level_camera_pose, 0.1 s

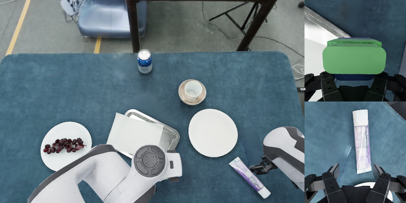R 387 798 83, -22 97 -5, -84 -22 -50, 64. L -9 790 58, 0 100 1, 8 1 -100, 61. Camera 882, -1 92 38, 100 1 0
R597699271478597495416478450064 L498697265500600501508501400061

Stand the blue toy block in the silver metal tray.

R596699261494600498420494441064 L493699280500600500507500400021
